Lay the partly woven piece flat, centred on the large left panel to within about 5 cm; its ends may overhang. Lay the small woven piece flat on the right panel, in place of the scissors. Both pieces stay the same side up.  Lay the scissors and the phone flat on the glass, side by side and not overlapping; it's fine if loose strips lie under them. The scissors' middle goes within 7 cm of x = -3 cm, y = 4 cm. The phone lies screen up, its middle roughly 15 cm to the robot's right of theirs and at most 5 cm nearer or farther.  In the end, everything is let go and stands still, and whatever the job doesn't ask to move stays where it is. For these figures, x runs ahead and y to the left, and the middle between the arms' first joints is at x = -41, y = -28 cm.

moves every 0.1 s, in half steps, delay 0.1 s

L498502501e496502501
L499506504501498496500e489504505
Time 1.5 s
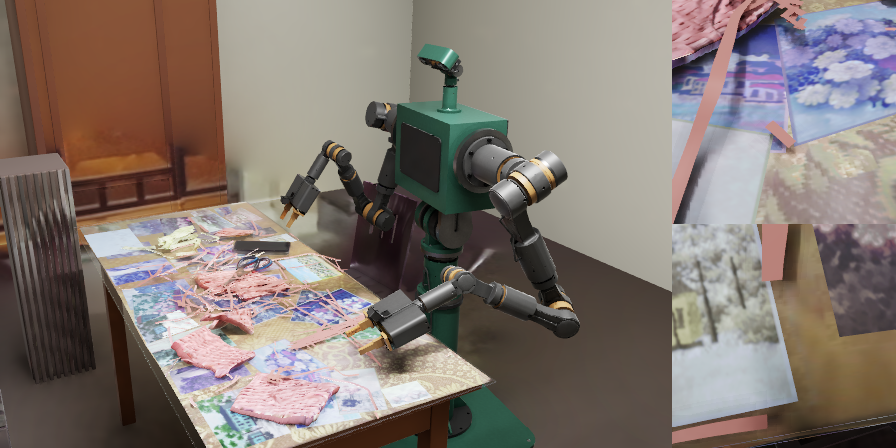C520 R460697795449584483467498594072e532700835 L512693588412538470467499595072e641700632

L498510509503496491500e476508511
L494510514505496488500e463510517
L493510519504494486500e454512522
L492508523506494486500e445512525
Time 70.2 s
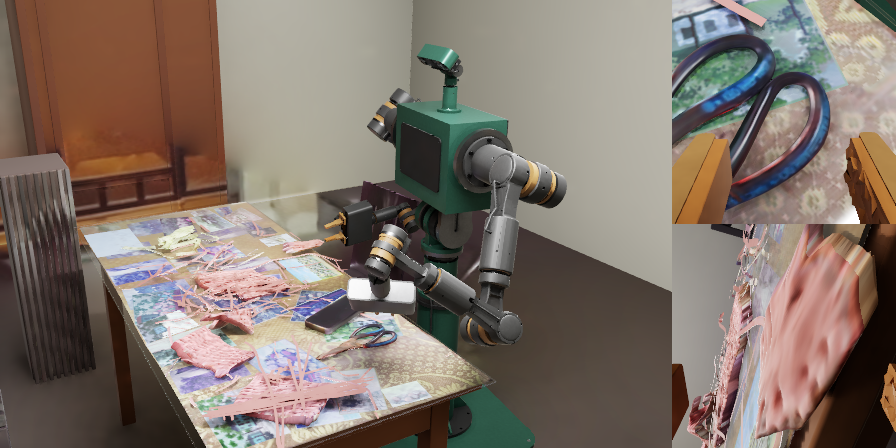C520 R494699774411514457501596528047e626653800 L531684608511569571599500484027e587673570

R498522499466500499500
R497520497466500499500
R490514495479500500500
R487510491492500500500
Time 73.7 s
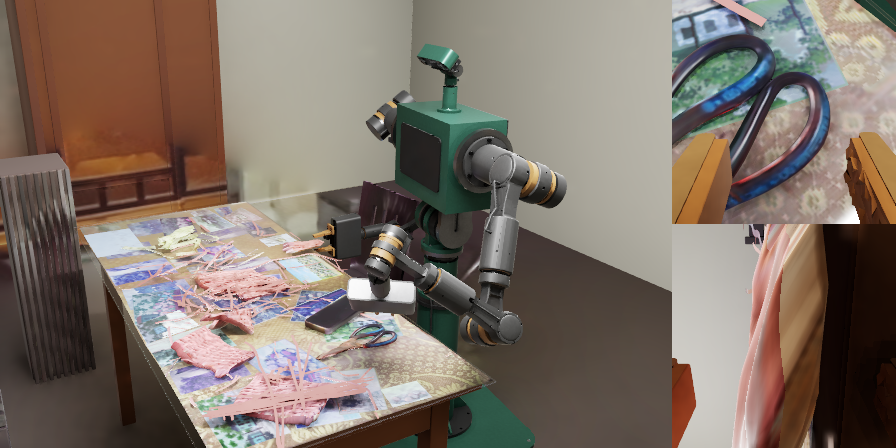C520 R485705769411503455502600501041e618667802 L531684608511569571599500484027e587673570

R500500500500500500489
R500500500500500500489
R500500500500500500489
R500498500500500500489
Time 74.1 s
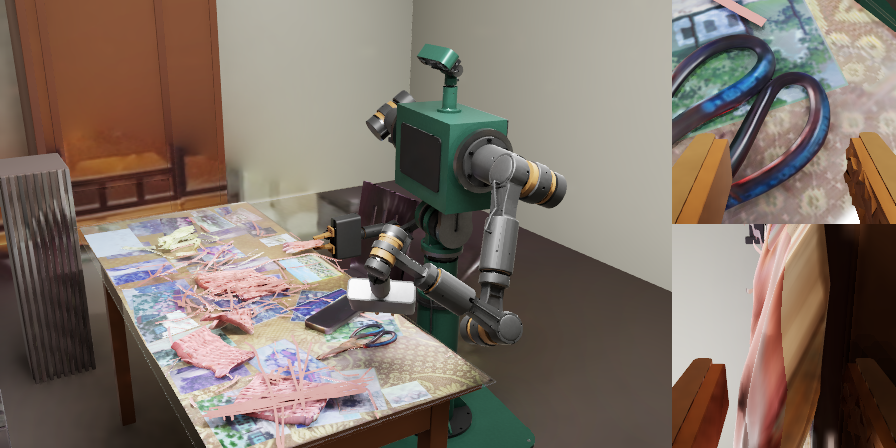C520 R485705769411502455502600501025e618667802 L531684608511569571599500484027e587673570

R500498500500500500489
R501500502500500500490
R500500500500500500492
R500500500500500500493
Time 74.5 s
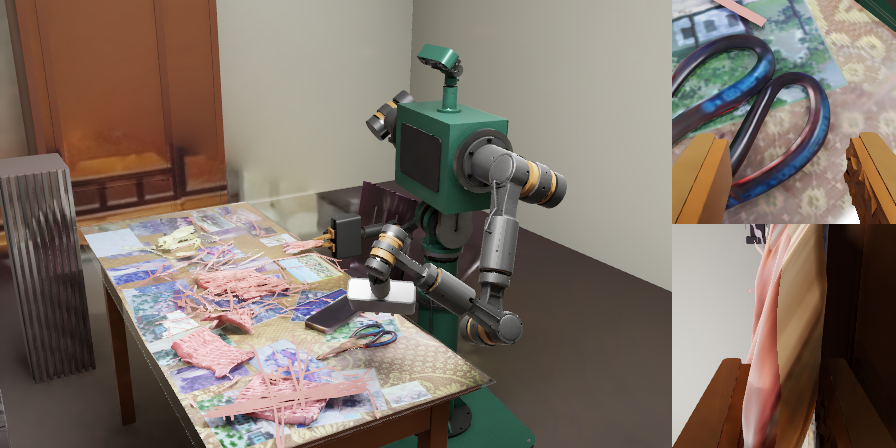C520 R485705769411502455502600501013e618667802 L531684608511569571599500484027e587673570

R500500500500500500494
R500500500500500500494
R500500500500500500495
R500500500500500500505
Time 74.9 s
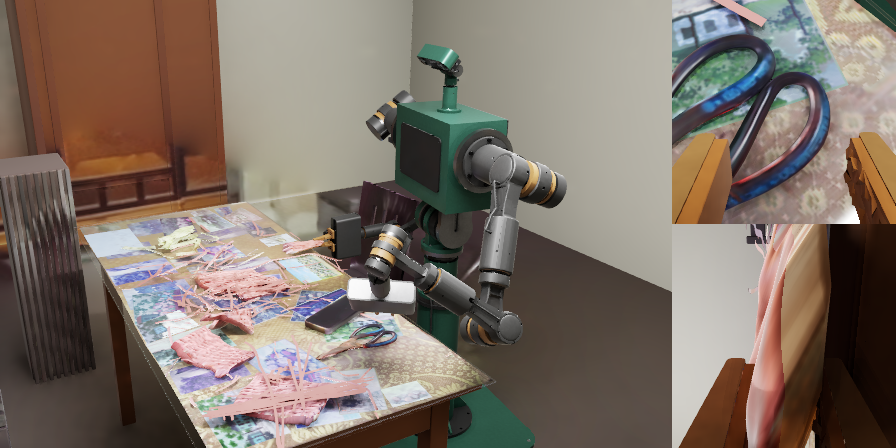C520 R485705769411502455502600501012e618667802 L531684608511569571599500484027e587673570

R500490500
R500478500
R500474500
R502474499
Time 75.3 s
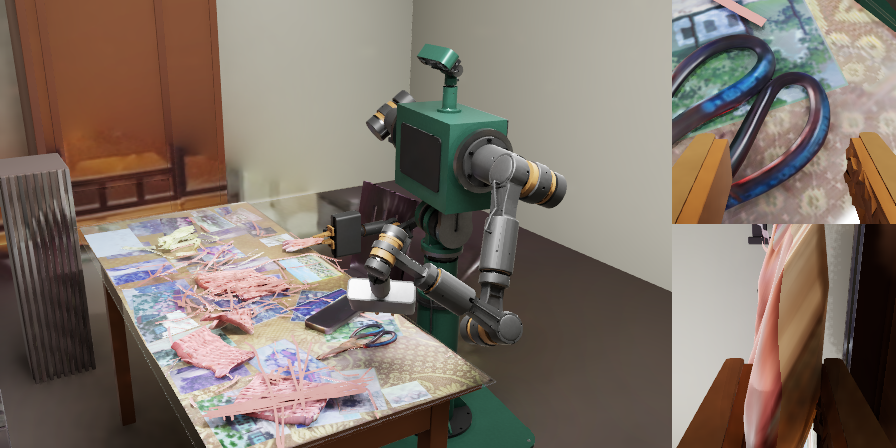C520 R485702769411502455502600501012e618666803 L531684608511569571599500484027e587673570

R500486500
hold
hold
hold
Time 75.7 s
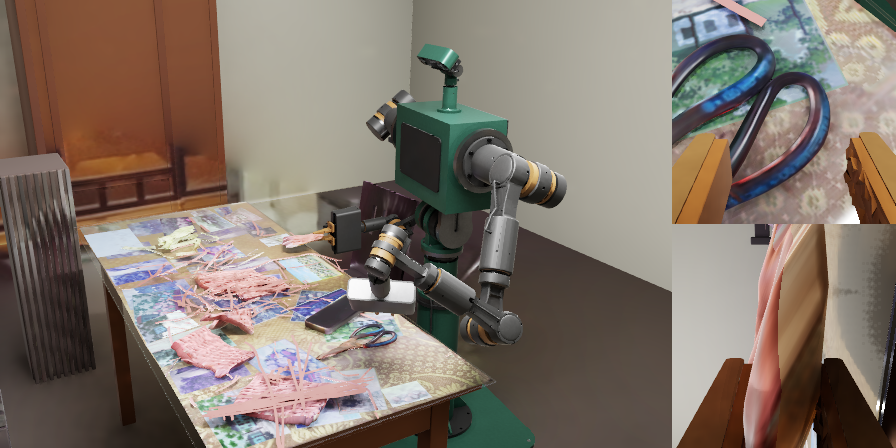C520 R485699769411502455502600501012e619665804 L531684608511569571599500484027e587673570

R497498497e497504505
R486490487e493512512
R472476477502496499500e487522519
R463462467e478530525
R460454462502498501500e474534531
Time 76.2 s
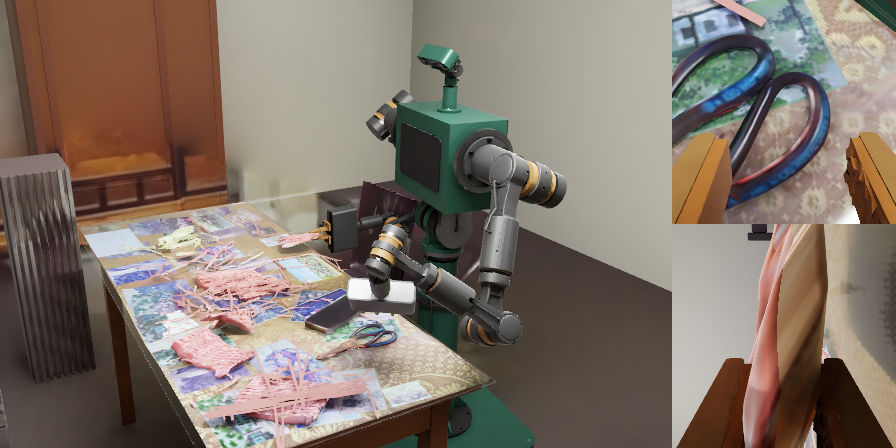C520 R481697766411504454503600502012e617668807 L531684608511569571599500484027e587673570

R464450456504496499500e470536534
R470442455503496497500e465538536
R479444458e464536534
R488446460501496498500e465532531
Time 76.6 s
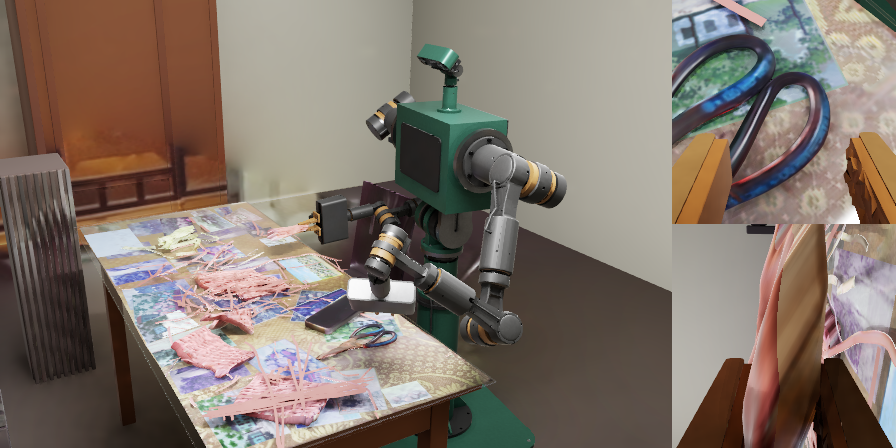C520 R473686757412507453505600505012e611676813 L531684608511569571599500484027e587673570

R495456468e465532536
R501460475499498496500e471524527
R503474482e478516519
R503484491e486510510
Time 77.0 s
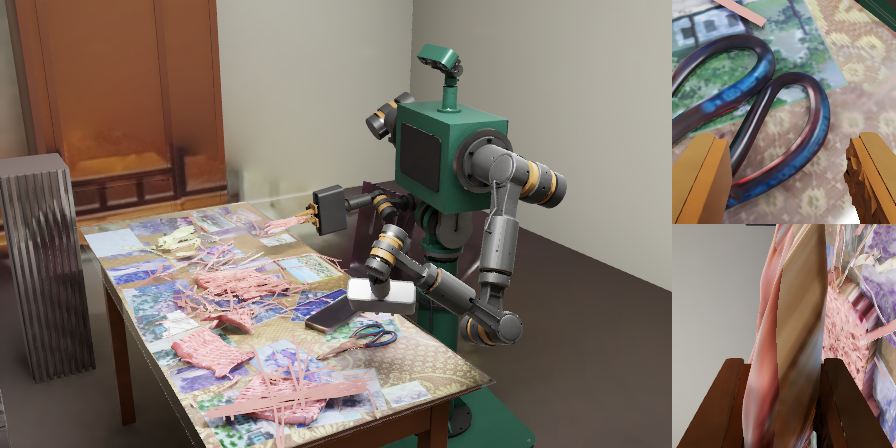C520 R472678751413510452508600505012e604681819 L531684608511569571599500484027e587673570

R503494495e495504504
R500498500
hold
hold
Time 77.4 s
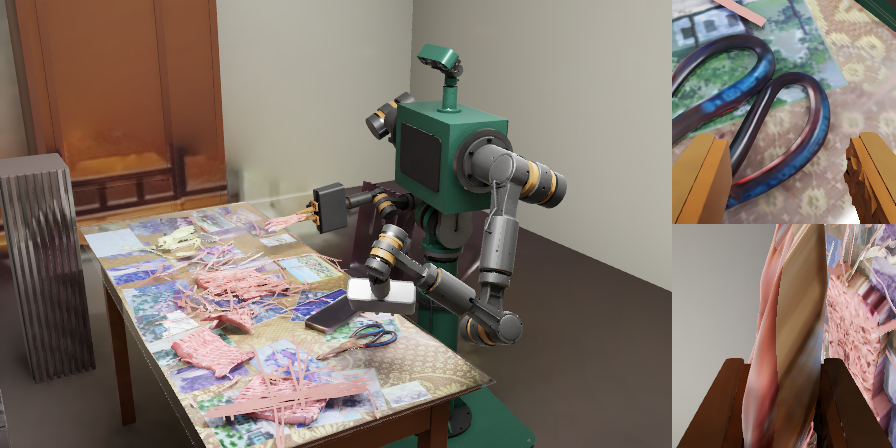C520 R473676750413510452508600506012e603683820 L531684608511569571599500484027e587673570

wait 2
R495504491501498498500e487510504
R485512469499498496500e463528496
R472518440496496495500e439542483
R459528416497492490500e413554467
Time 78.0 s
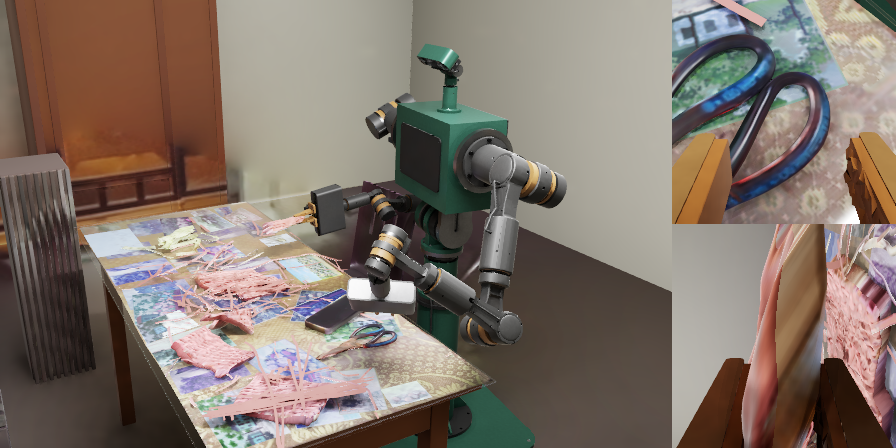C520 R470678745414512451511599505012e597686819 L531684608511569571599500484027e587673570

R449528398499490490500e390558460
R442524390502490493500e374552454
R435516392505492494500e364542450
R433512399508494493500e364528449
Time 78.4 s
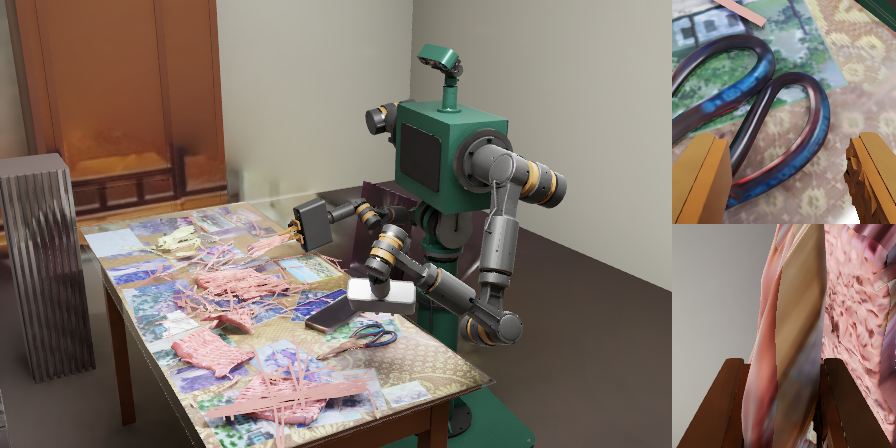C520 R459685724418519445518598506012e574697811 L531684608511569571599500484027e587673570

R436506411511494495500e371516451
R444500429512496497500e390504460
R456498450510498499500e416498469
R473494473506498500500e451496481
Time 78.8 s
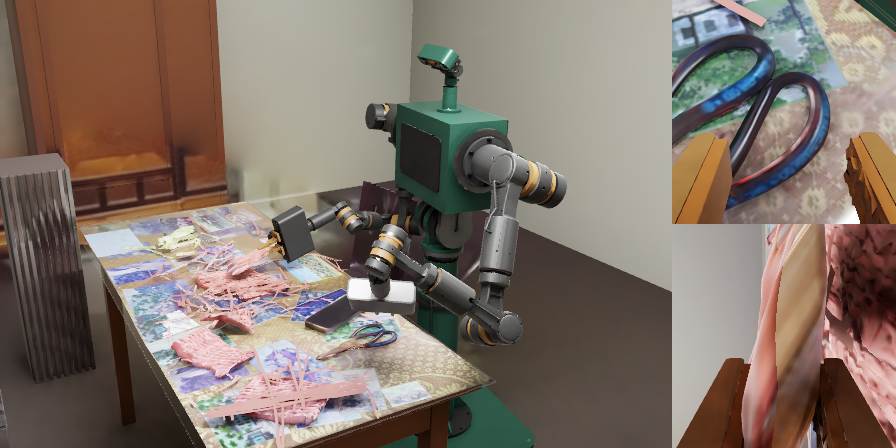C520 R447687707421527444522596515012e550701802 L531684608511569571599500484027e587673570

R489496491e481498493
hold
hold
hold
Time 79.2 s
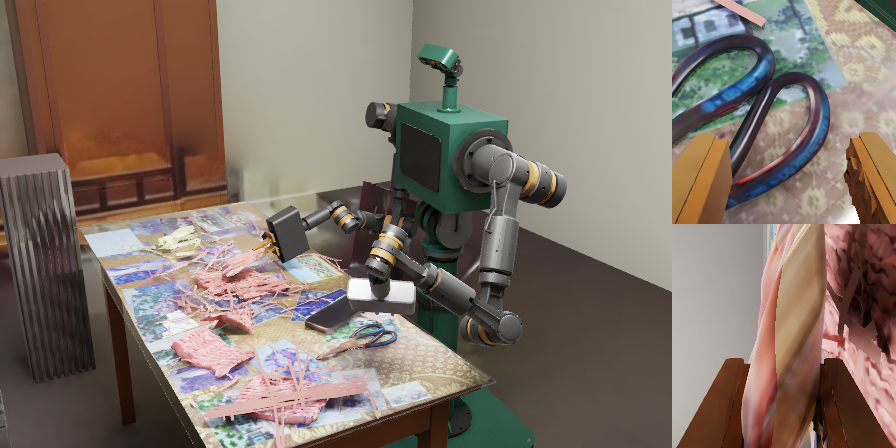C520 R445687704422528444522596516012e544700800 L531684608511569571599500484027e587673570

hold
R500504500
R500506500
R500508500
R500508500
R500506500
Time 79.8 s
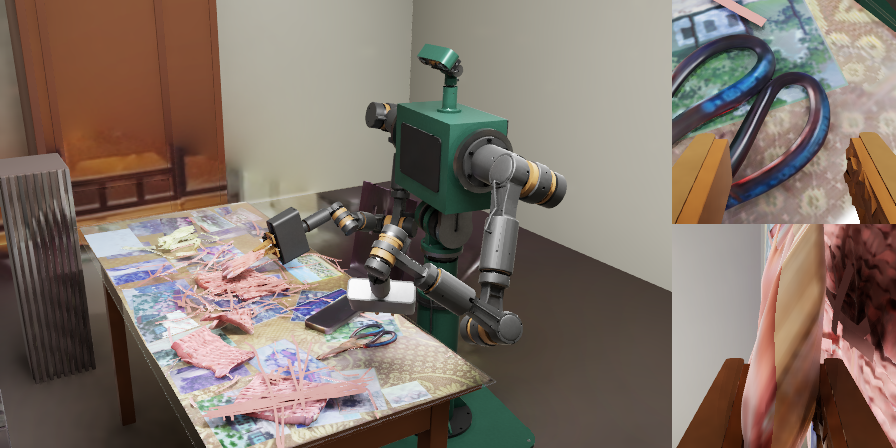C520 R445688704422528444522596517012e545700800 L531684608511569571599500484027e587673570

R500506500
R498504501
R498504501
R500504500
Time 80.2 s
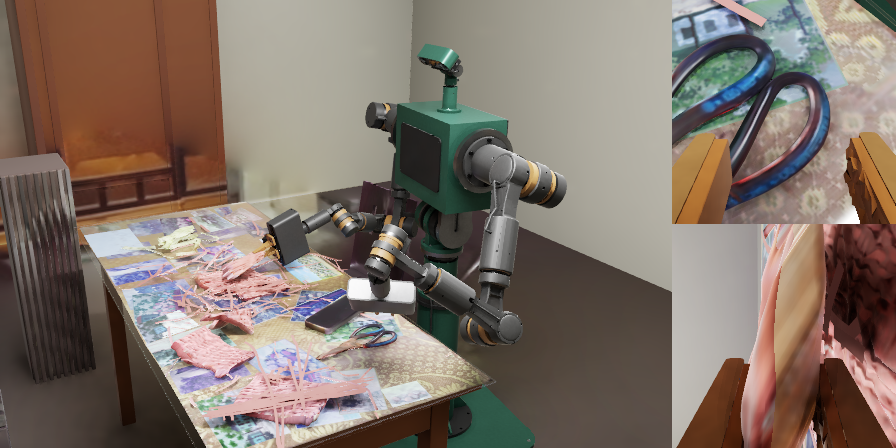C520 R445689704422528444522596517012e545700800 L531684608511569571599500484027e587673570

R500506500
R500506500
R501506502
R501504502
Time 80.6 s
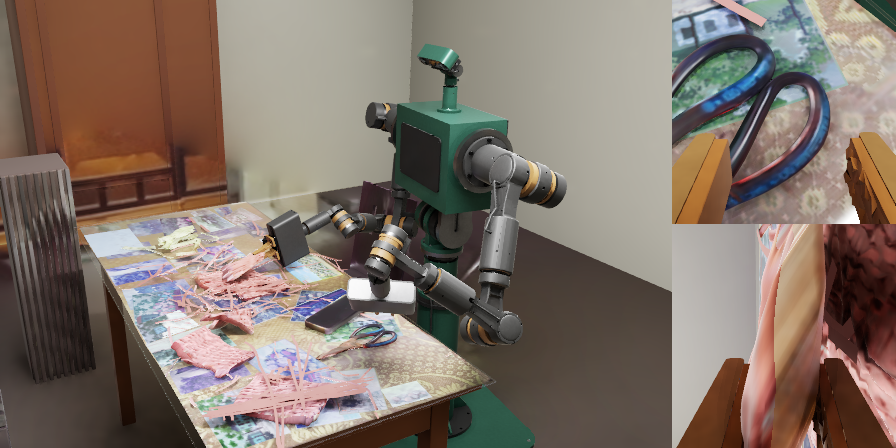C520 R445690704422528444522596517012e545700800 L531684608511569571599500484027e587673570

R500504500
R498506501
R498506501
hold
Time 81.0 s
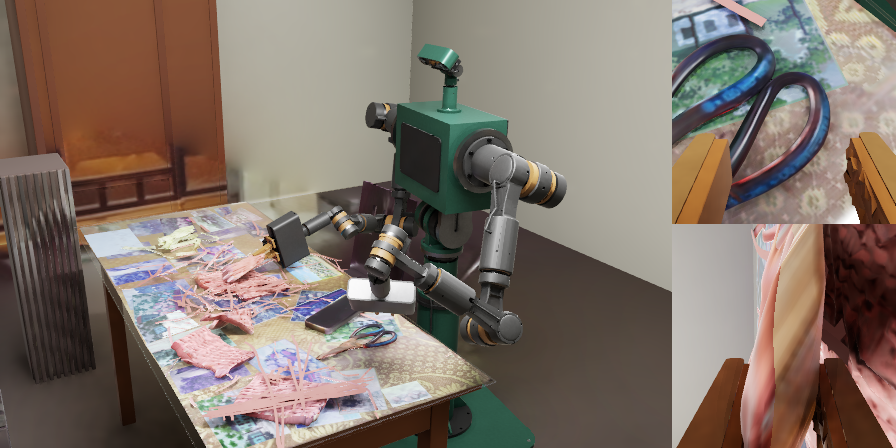C520 R445691704422528444522596517012e546700801 L531684608511569571599500484027e587673570

hold
hold
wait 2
R497504497507500489525
R494510495516500476525
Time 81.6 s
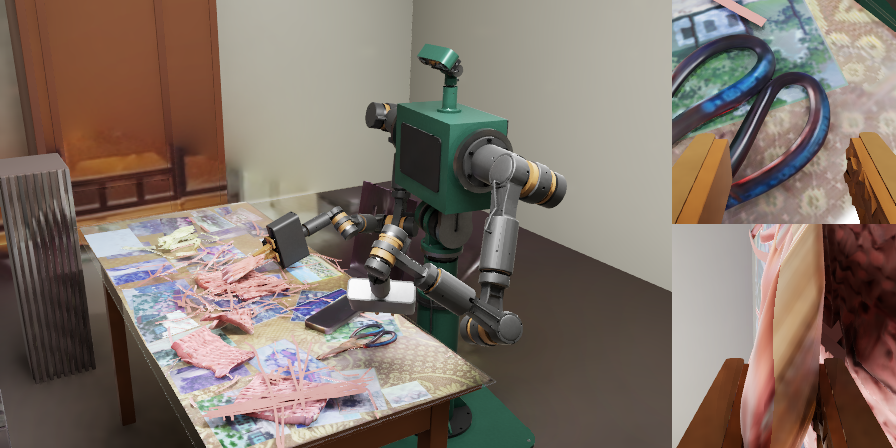C520 R445693704422531445525595518016e544700800 L531684608511569571599500484027e587673570

R490504495519502473516
R489502493518500476500
R493500492515498479500
R497500497513500480500
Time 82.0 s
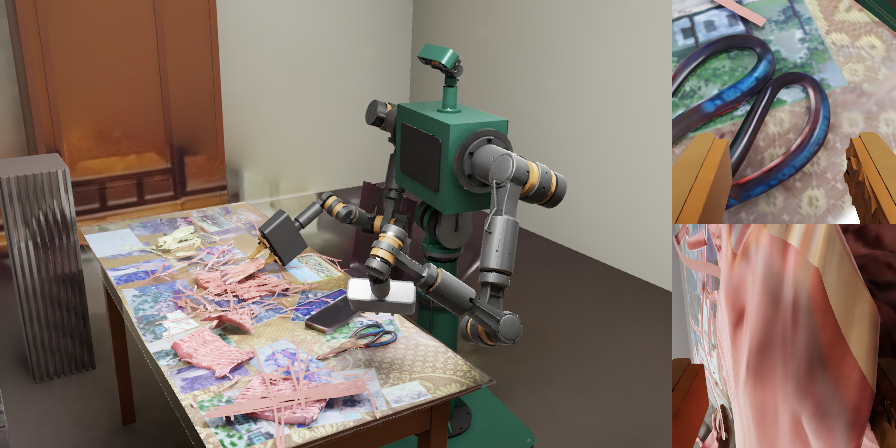C520 R443695704430552451542585531037e535698792 L531684608511569571599500484027e587673570

R507498504507500489500
R515494508
R516500512
R516500512
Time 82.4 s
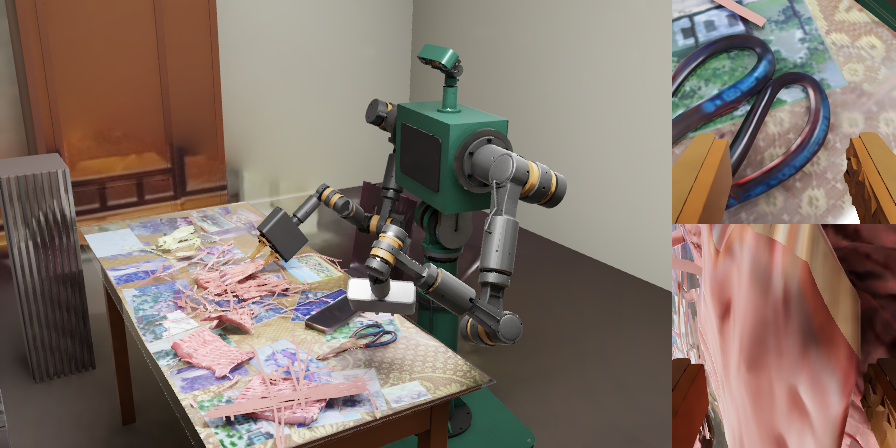C520 R445694704434559453548581534037e533696788 L531684608511569571599500484027e587673570

R515500510
R513498509
R511498507
R508488506
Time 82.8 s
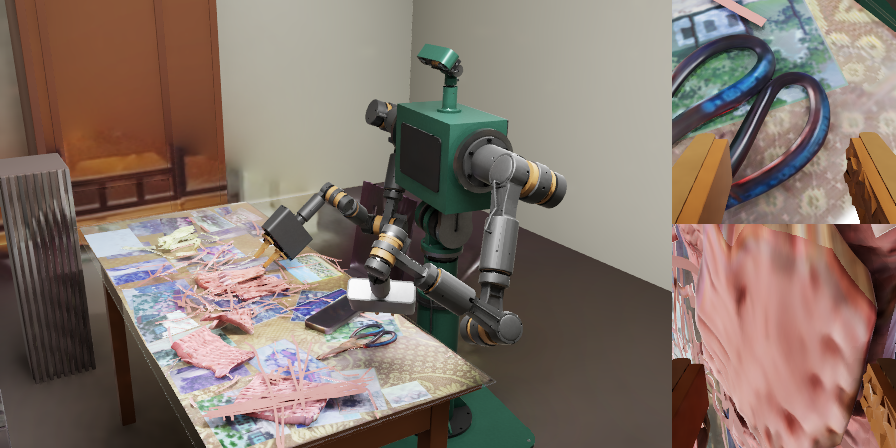C520 R448694706434559453548581534037e535697789 L531684608511569571599500484027e587673570

R508478506
R505482503
R504482501
R505476503
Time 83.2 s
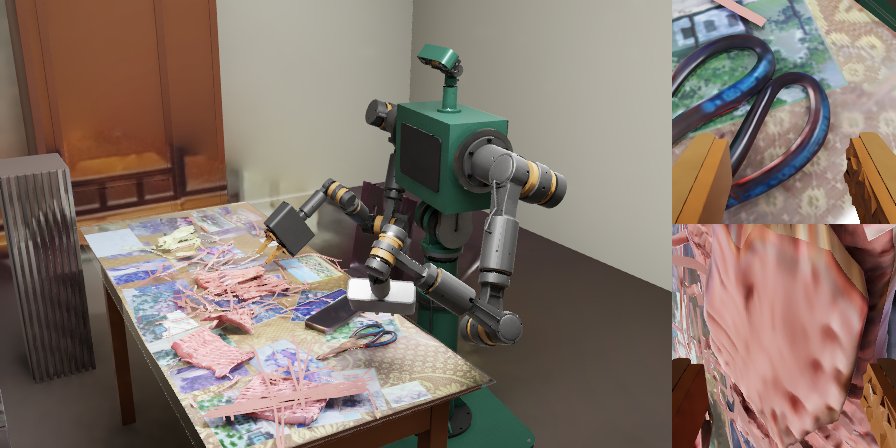C520 R450692708434559453548581535037e536697789 L531684608511569571599500484027e587673570

R502478501
R500490500
hold
hold
